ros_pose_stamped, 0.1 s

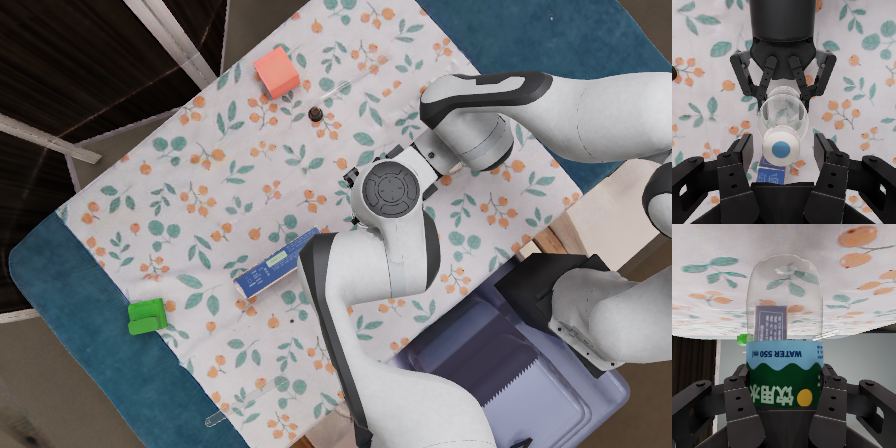R 441 -14 93, -2 94 -34, -100 -2 0, 47. L 440 -11 232, 0 0 -100, -100 -2 0, 52. Camera 431 82 1247, 3 -2 -100, -63 -77 0
right_pose: {position: {x: 0.4412, y: -0.0142, z: 0.0933}, orientation: {x: -0.583, y: 0.574, z: 0.412, w: 0.402}}
right_gripper: {position: 0.0474}
left_pose: {position: {x: 0.4400, y: -0.0107, z: 0.2324}, orientation: {x: -0.716, y: 0.699, z: -0.002, w: 0.001}}
left_gripper: {position: 0.0521}

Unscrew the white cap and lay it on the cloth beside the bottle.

right_pose: {position: {x: 0.4405, y: -0.0148, z: 0.0882}, orientation: {x: -0.586, y: 0.573, z: 0.410, w: 0.399}}
right_gripper: {position: 0.0072}
left_pose: {position: {x: 0.4405, y: -0.0100, z: 0.2333}, orientation: {x: -0.713, y: 0.701, z: -0.002, w: 0.001}}
left_gripper: {position: 0.0111}
